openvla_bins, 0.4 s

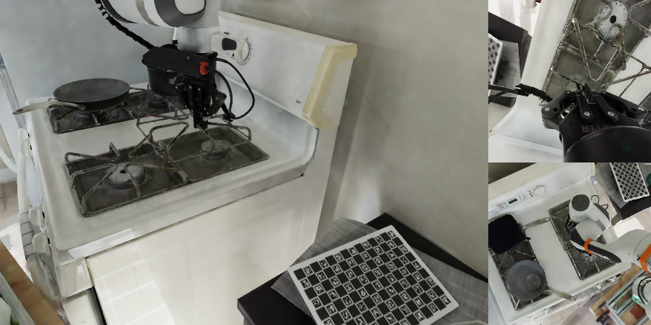R -104 -93 752, -5 86 51, -84 -32 44, 16. Camera 410, 4 -85 -53

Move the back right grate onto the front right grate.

95 134 114 128 130 126 1
